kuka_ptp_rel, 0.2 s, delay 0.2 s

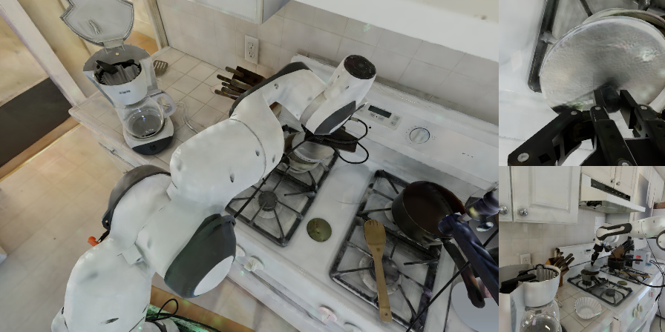R joints -21 29 -4 -77 14 117 -34, 710 -268 144, 25 9 -97, -12 99 6, 22. Camera 133 -242 779, 52 19 -83, 35 -94 0

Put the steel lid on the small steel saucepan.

PTP_REL {A1 -0.02, A2 0.13, A3 0.08, A4 -0.41, A5 0.06, A6 0.41, A7 -0.07}
GRIP(0.0)
